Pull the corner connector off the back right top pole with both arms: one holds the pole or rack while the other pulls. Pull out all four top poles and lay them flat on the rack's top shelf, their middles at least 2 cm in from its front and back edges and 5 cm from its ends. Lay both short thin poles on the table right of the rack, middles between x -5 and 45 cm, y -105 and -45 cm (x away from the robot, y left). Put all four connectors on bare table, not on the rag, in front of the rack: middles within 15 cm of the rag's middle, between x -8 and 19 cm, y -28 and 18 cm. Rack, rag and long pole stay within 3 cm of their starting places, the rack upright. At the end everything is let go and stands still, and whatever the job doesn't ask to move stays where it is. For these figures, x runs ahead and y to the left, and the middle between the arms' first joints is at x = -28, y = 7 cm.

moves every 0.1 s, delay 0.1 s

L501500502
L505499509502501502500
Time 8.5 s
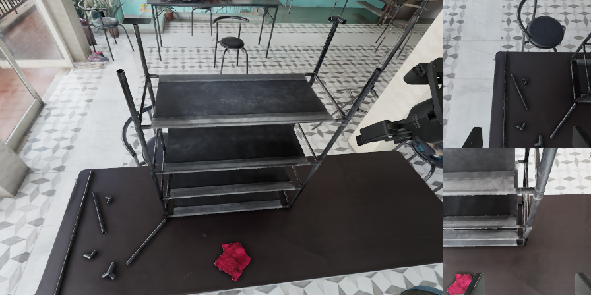C549 R593589340495589546599500510088 L386588317493587548599500513088

L511497518504502504500
L519495528507504506500
L528492535510505506500
L538490539512506506500
L549487541515507505500
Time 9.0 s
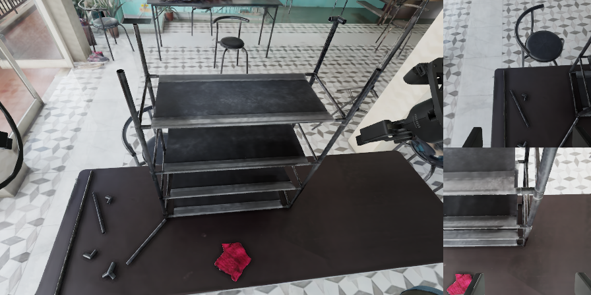C549 R593589340495589546599500510088 L394585328490581557599506509088

L559485540517508503500
L568482535519509501500
L574480528519509499500
L576479520518509497500
L575479512517509495500
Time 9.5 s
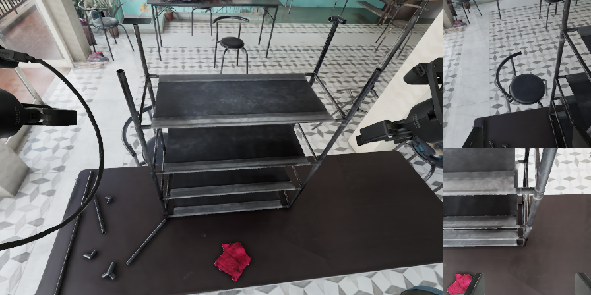C549 R593589340495589546599500510088 L422577343497562578600508498088

L569481504516508493500
L560484498514507493500
L546488496510506494500
L529492496506504497500
L512497498502502499500
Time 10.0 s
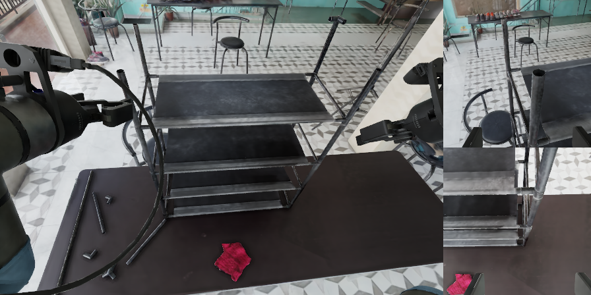C549 R593589340495589546599500510088 L450570344511543589599501487088

L503500499
hold
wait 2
R497500502500499500500
R489498507499495500500
R477496516498489501500
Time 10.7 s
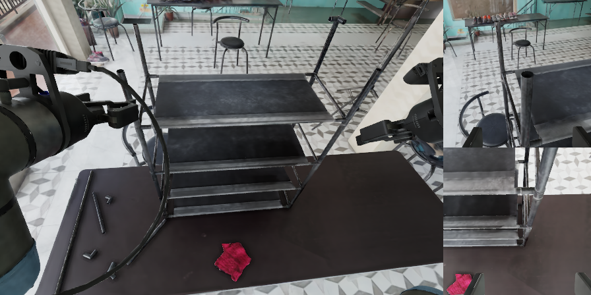C549 R593589340495589546599500511088 L451570344512543590599500486088

R465494524498482501500
R455495532498477502500
R446495538499473502500
R439496543499470504500
R434497546500467505500
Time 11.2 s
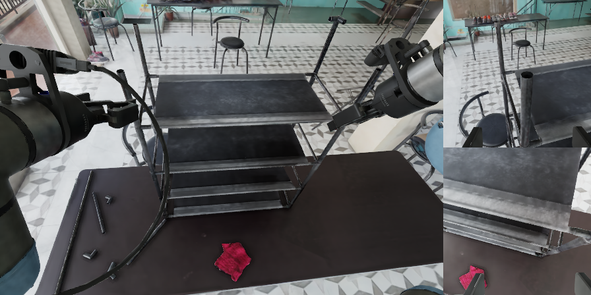C549 R575587353479590539591503541088 L451569344512542590599500486088

R431499549502465506500
R430502551504465506500
R432505550505466507500
R434507548506468508500
R439509544507469509500
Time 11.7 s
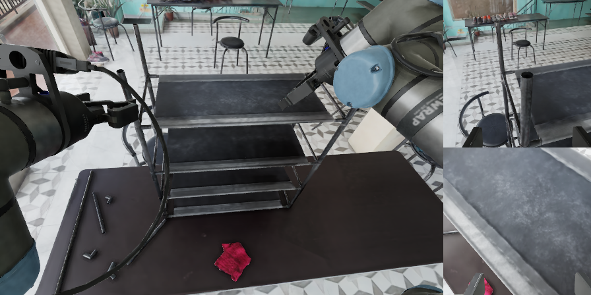C549 R544587375454585525557507582088 L451569344512542590599500486088

R445511540507473509500
R453511534507476508500
R462511528506481507500
R472508521506485505500
R482506513504491503500
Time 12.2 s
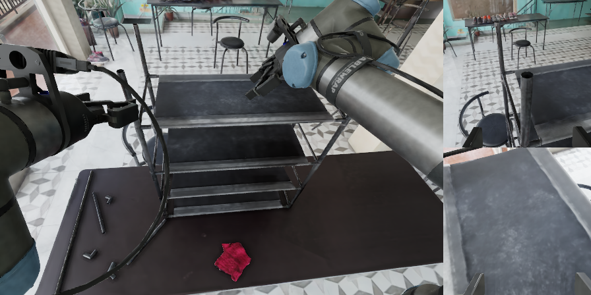C549 R522592391436576512521502598088 L451569344512542590599500486088

R492502506502496502500
R497501501
hold
hold
hold
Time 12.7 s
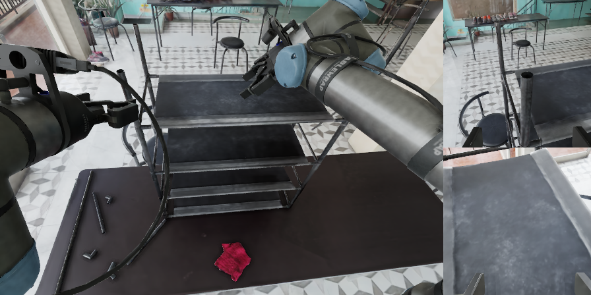C549 R519593393434574510515500599088 L451569344512542590599500486088

R500502501500500500460 L501502505500500500460
R500503501500500500460 L502504510500500500460
R500504501500500500460 L503505515500500500460
R500504500500500500460 L503505515500500500465
R500504500500500500460 L503505515500500500480
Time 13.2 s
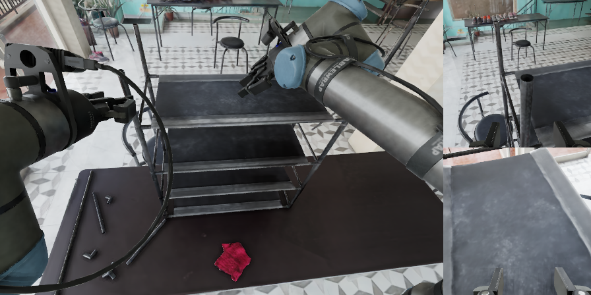C549 R519594393434574510515500599050 L452571347512542590599501486052

R500504500500500500460 L503506514500500499490
R500503500500500500465 L502506514
R500504500500500500481 L502506514
R500504501500500500493 L502506514
R500504501 L502507514
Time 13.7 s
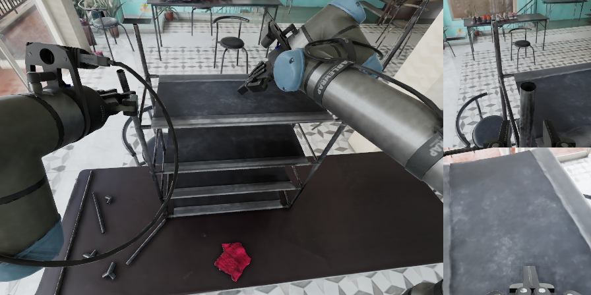C549 R519595393434574510515500599000 L453573353513542590599500486037

R500502501 L501505509
R500502500 L501503506
R500503500 L501501503
R500504500 L501501503500500500464
R500504500 L500501502500500500464
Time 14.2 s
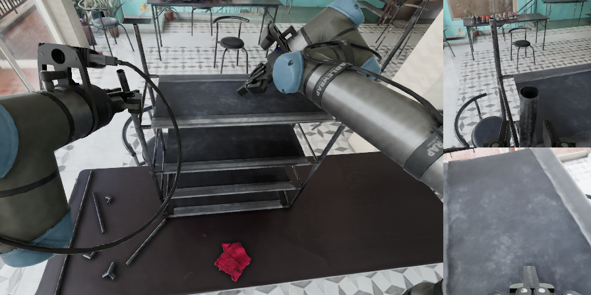C549 R519596393434574510515500599000 L454575357513542590599500486036

R500504500 L500501501500500500465
R500504500 L500501501500500500481
R500504500 L500501501500500500486
R500503501 L500501501500500500486
R500503500 L500500501500500500486
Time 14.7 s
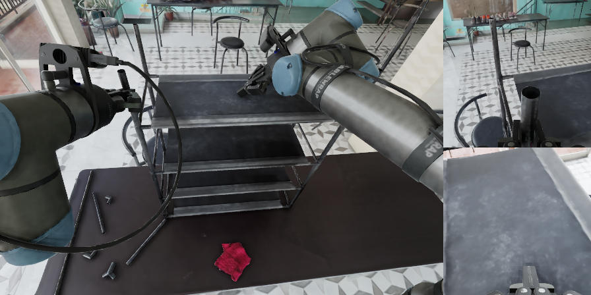C549 R519598393433574511515499599000 L454575357513542590599500486014

R500503500 L500498501
R500503500 L500497500
R501503500 L500495500
R501503500 L500493500
R501503500 L500490500
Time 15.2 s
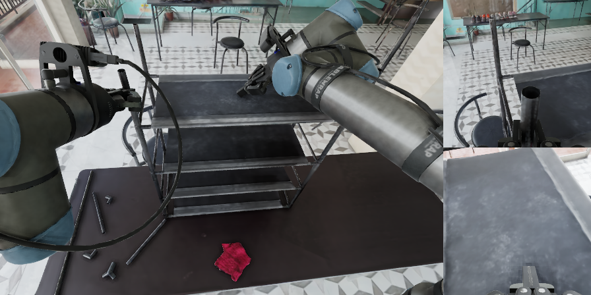C549 R519598394433574511515499599000 L454575357513543589599500486014

R501503500 L500490500
R500503499 L500489500
R500503500 L500494500
R500503500 L500494500
R500503500 L500494499
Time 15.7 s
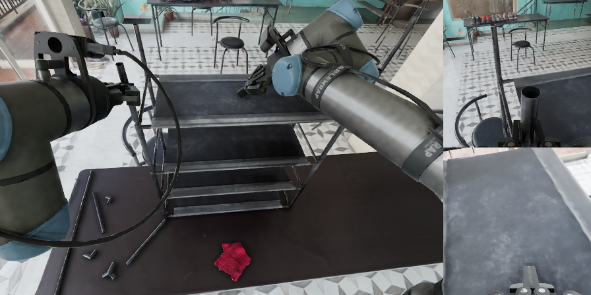C549 R519598394433574511515499599000 L454571357513542590599500486014

R500503500 L500495499
R500503500 L500495499
R500503500 L500497500
R500503500 L500496500
R500503500 L500497500
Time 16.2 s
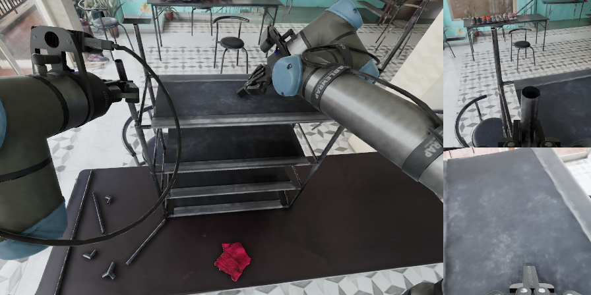C549 R519598394433574511515499599000 L454570357513542590599500486014

R500503500 L500496500
R500503500 L500496500
R500503500 L500496500
R500503500 L500497500
R500503500 L500496499
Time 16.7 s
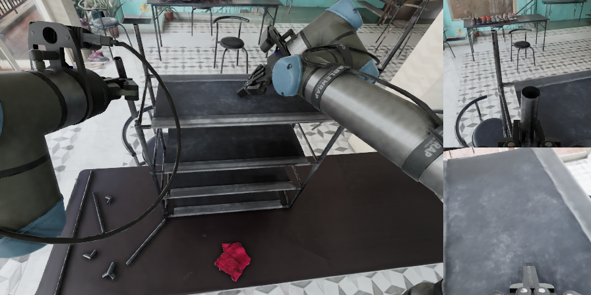C549 R519598394433574511515499599000 L454568357513542590599500486014

R500503500 L500496499
R500503500 L500496499
R500503500 L500497500
R500503500 L500496500
R500503500 L500497500
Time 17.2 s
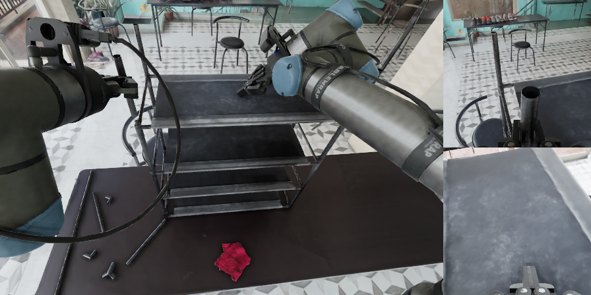C549 R519598394433574511515499599000 L454567357513542590599500486014

R500503500
R500503500
R500503500
R500503500
R500503500
R500503500
R500503500
R500503500
R500503500
R500503500
R500503500
R500503500
R500503500 L503502503496495496490
R500503500 L506504505491490491490
R500503500 L509505508487486488490
